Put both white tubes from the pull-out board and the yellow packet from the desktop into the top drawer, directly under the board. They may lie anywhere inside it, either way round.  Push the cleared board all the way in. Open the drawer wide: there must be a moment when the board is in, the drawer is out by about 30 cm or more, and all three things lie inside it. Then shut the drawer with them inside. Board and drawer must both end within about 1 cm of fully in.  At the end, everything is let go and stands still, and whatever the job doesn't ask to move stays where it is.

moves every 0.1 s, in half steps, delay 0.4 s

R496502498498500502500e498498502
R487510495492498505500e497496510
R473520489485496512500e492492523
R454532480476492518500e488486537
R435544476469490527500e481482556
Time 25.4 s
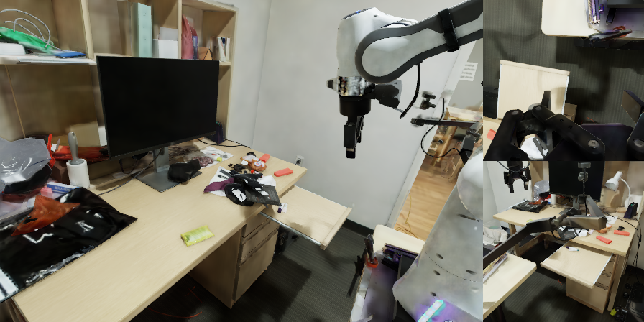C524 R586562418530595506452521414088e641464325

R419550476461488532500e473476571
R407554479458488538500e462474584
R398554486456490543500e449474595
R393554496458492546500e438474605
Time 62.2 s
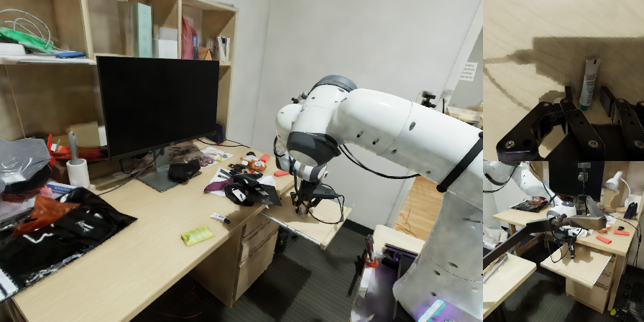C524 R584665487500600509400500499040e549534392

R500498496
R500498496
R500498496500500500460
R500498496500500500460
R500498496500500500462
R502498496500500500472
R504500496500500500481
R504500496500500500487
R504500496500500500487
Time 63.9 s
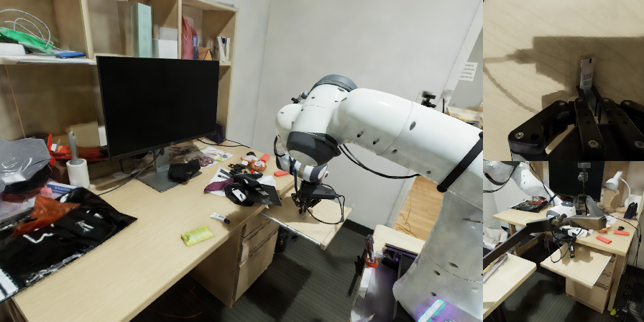C524 R585665487500600509400500500012e548533391

hold
R500470498
R502442496
R502408496
R498384496
R489358491
R480342484494500503490
R452346466494496505490
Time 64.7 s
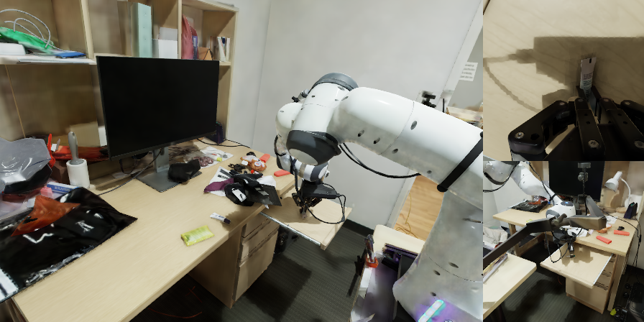C524 R585663487501600509400501500011e548531390

R425358453492490505490
R391398436492476505490
R370432424492466503490
R362462421494460501490
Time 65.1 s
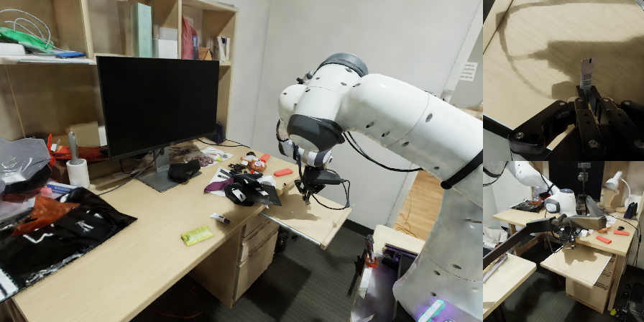C524 R585645488502599511400502497011e547521385

R364476423496456498490
R368480429498454498490
R369480436500454498490
R368478441500454498490
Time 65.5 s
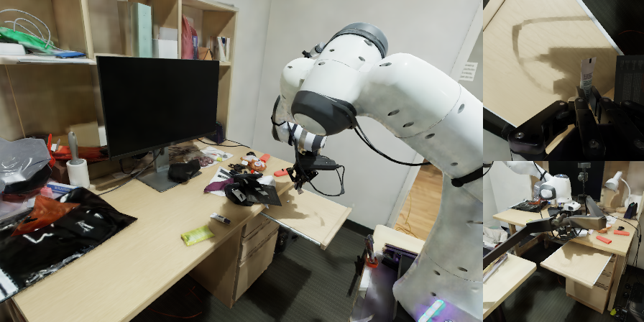C524 R572632482499599510401500487011e545510375

R366478443500454498490
R362478445500454498490
R358478450500454500490e507478465
R357480452502452500490e505482471
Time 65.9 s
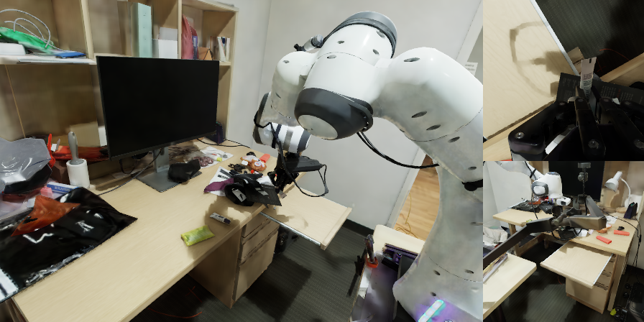C524 R548631468496600508408500462011e543507360

R355482452502452500490
R365496457500454500490
R376512462500456500490
R409534479502470500490
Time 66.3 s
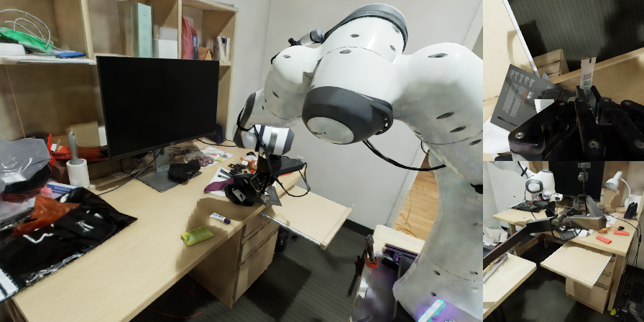C524 R527630457495600506419500441011e542505351

R439550496502482498490
R469562513504492496490
R486568523
R491560531
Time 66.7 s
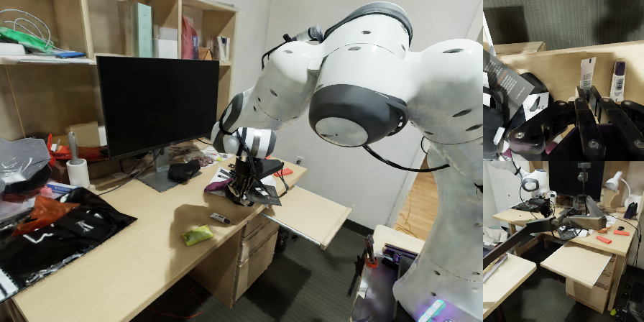C524 R508631447492600504435498424011e542505347

R491548531
R489538529
R484532526
R484522524
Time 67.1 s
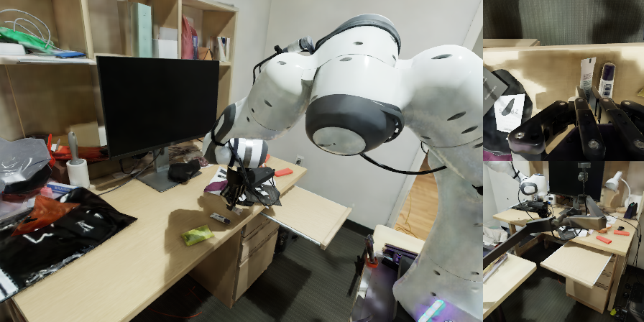C524 R503637444493600504439499421011e541508348

R486516523
R486510523
R488506523
R488506523
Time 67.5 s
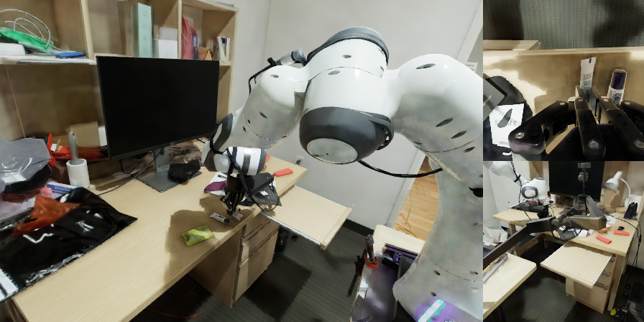C524 R504644445494600504439500421011e539512349

R488506523
R490506521
R493506515
R497504506
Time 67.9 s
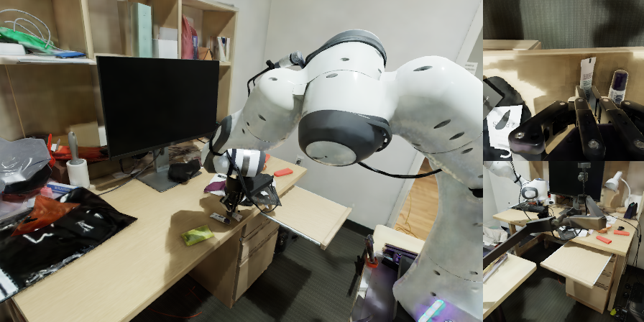C524 R504644445494600505439500421011e539513350

hold
R498500496
R499498494
R499498494
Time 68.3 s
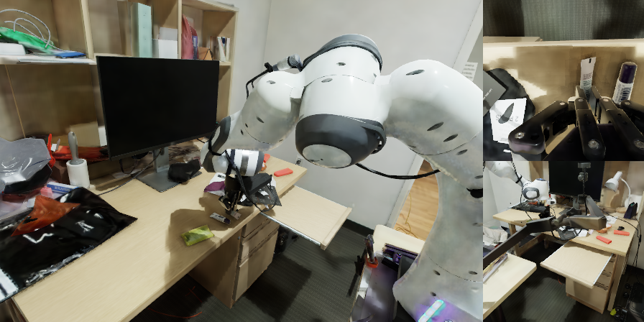C524 R502645448493600506439501420011e539515351

R502498496
R502498496
R502498496
R502498496
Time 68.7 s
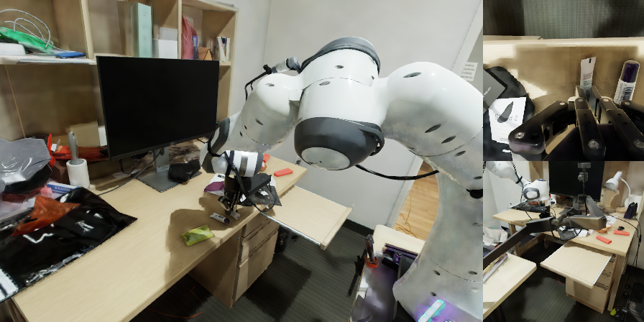C524 R502645448494600506440501420011e538516351

R502498496
R502498496
R502496496498500500518
R502496496498500500518
R502496498498500500518
R502496498500500500510
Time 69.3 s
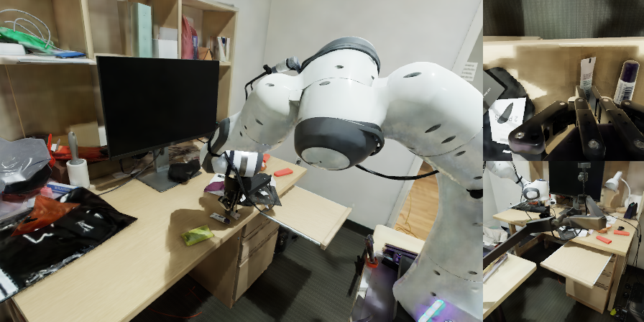C524 R502645448494600506439501421011e538516351

R502496500
R502496500
R502496500
R502496500
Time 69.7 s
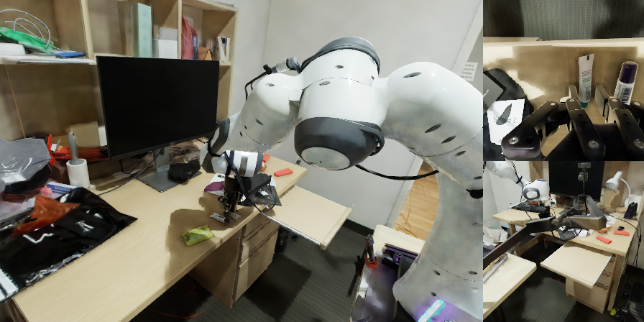C524 R502646448494600505439500421029e538516351

R502496500
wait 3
R511466491500500500510
R521434484500500500510
R538408478500500500519
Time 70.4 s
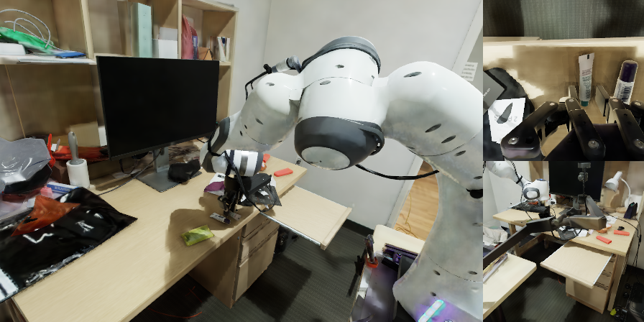C524 R502645448493600505439500421030e538515351

R554396473498498500510
R599418480498498502509
R640444490498496504500
R671476503501496506500
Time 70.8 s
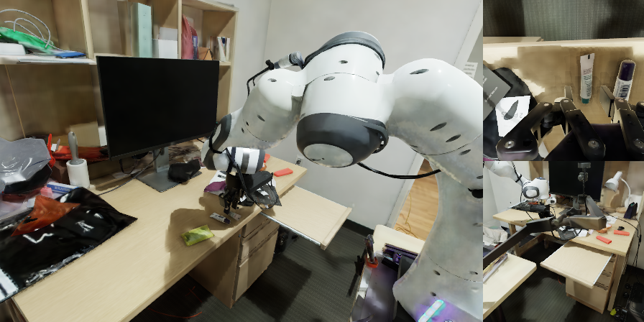C524 R503643448493600506438501421040e539514350

R684494516503496508500
R681502522505496510500
R676502529507496509500
R672500533509496511500
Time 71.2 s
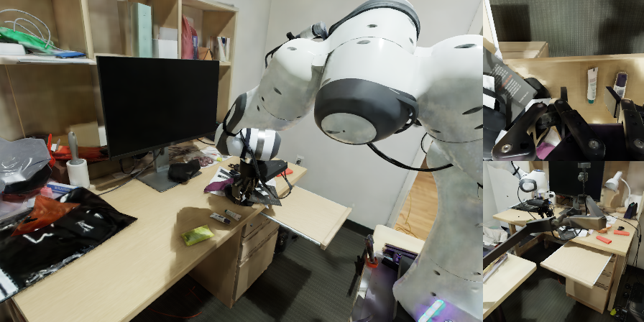C524 R517630447493600506438501422050e544502346

R668496536509496511500
R669498540511498511500
R669500542511498509500
R667506544511496509500
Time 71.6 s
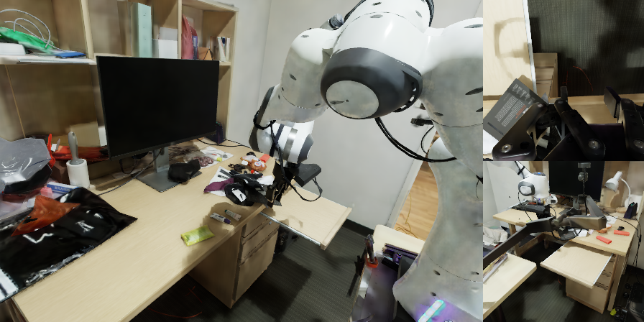C524 R546631449491599507438499422050e548495352

R665510546509496507500e537500607
R660518549505496506500
R658524553
R656532557502496498500
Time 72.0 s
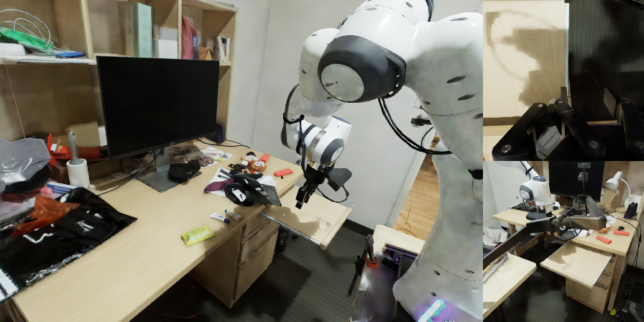C524 R573632452487599509438499422050e552492363

R659542561501496494500
R659552565501496492500
R661560565499496490500
R647580562497494488500
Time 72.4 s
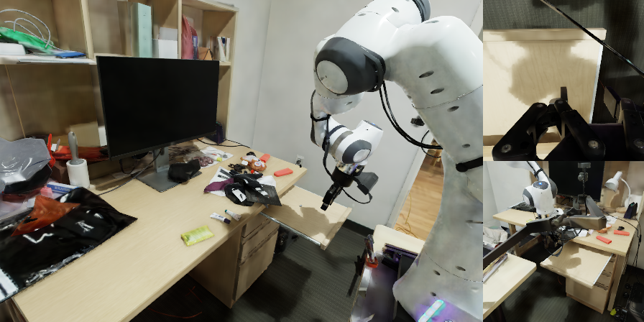C524 R597634456484598510437498422050e557493378

R632596559497494488500
R589608550497494490500
R554616541499494492500
R525618534499494494500
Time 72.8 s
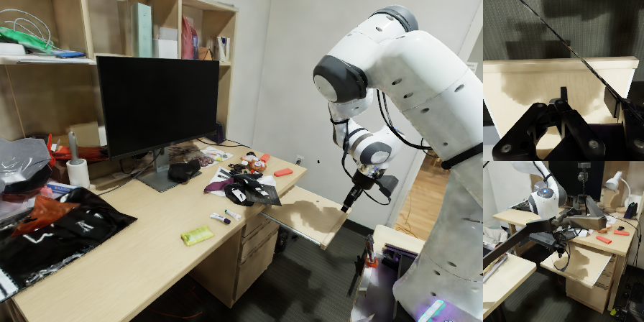C524 R617638460485598510436498423050e561498391

R511618531501494494500
R507616529501494494500
R511616529501494494500
R519588526501496494500
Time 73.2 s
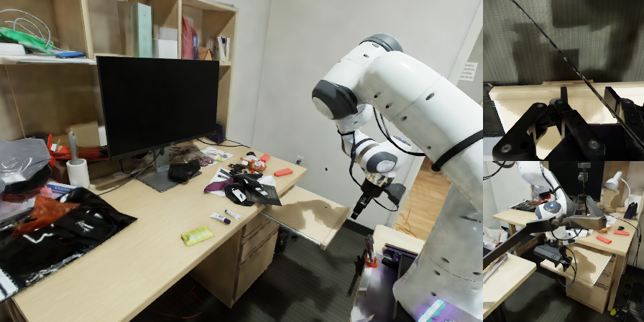C524 R632650465487599508436498423050e567512405

R524562524503496492500
R526536524503496494500
R522522524505498493500
R520518522505498493500
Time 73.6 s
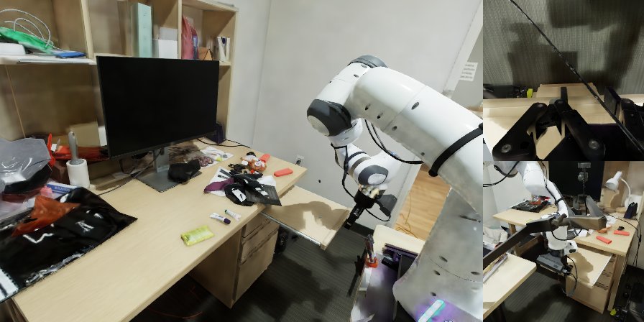C524 R630662466486599507437497422050e566522409

R520516520505498493500
R517518514
R513516507
R508510503
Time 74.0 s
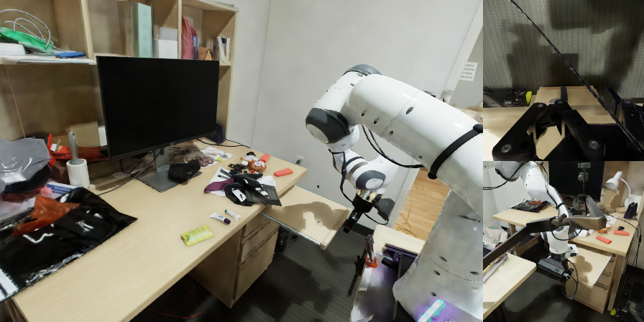C524 R630668467487599507438497422050e566527410

R504504500
hold
R496496500
R496496500
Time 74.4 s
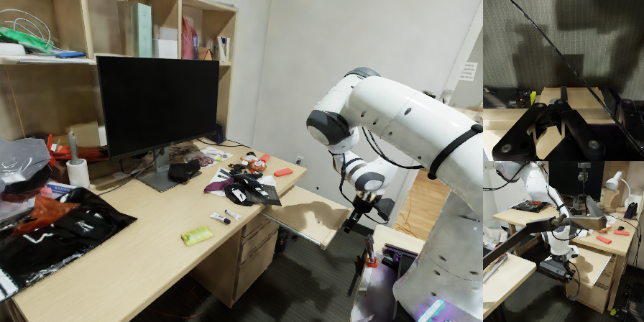C524 R632669469489599509438500421050e567528411

R496496498
R498496498
R498496498
R498496498
R498496498
R498496498
R485498508503500506500
R472498517507500509500
R457498528512500517500
R443500538514500521500
R423500552519500530500
R406500568524498540500
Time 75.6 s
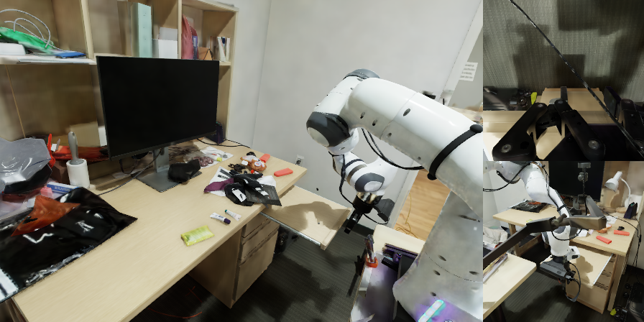C524 R633670470489599509438501421050e568529411

R387498581531498547500
R377496595533498551500
R373492599535498553500
R371490599535498553500
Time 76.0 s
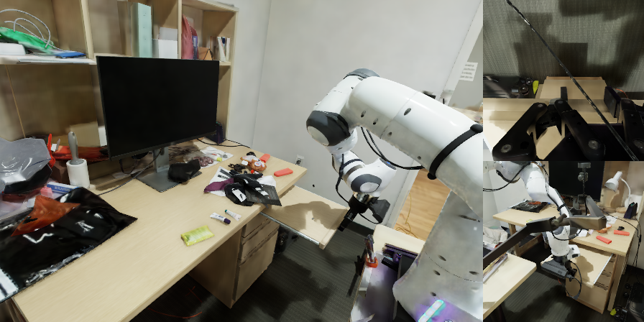C524 R627671474483597517438503422050e568529412

R373490599535498553500
R375490599535496551500
R377490598535496551500
R379492598535496549500
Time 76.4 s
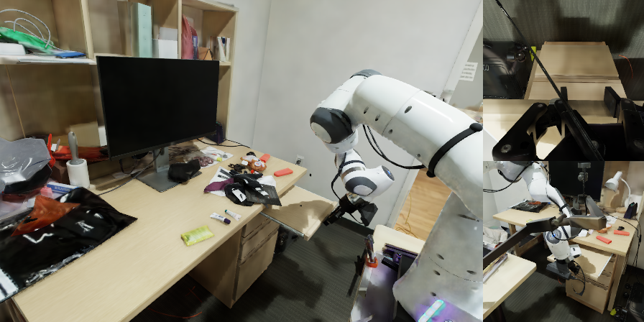C524 R614672484467590529438502422050e571529414

R383498596535496549500
R385502594535496547500
R387506594535494547500
R388508591535494547500
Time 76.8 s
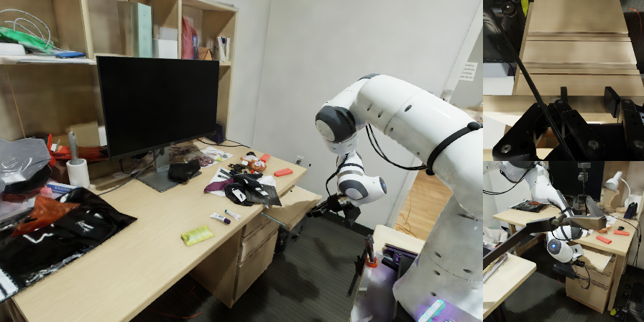C524 R595671497446572544437501422050e577531418

R400508582530494541500
R411508573528494535500
R420508566523494530500
R424508564523494528500
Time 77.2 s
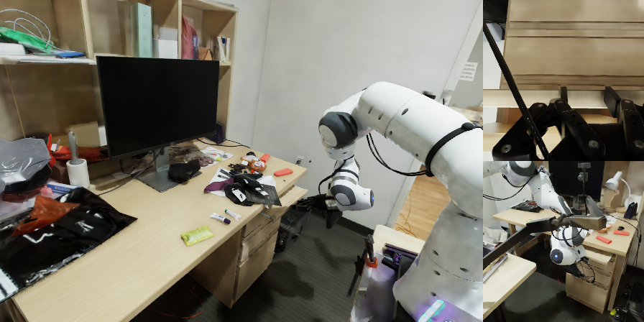C524 R580670510434551555436501423050e582537421

R435508553518494524500
R444510544514494519500e545568504
R455510533512494515500e543556504
R463510528509496511500
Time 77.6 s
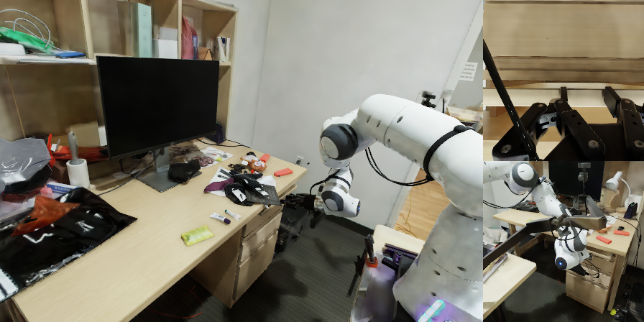C524 R568670519427534560436500423050e586547422

R474510519505494508500
R481512510502494504500
R484514502502494502500
R488516497500494502500
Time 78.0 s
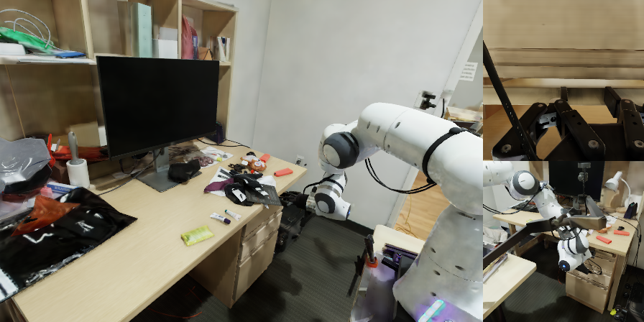C524 R561669525425525562436500423050e589553422

R487516495500494502500
R487516495500494502500
R487516495500494500500
R489512495
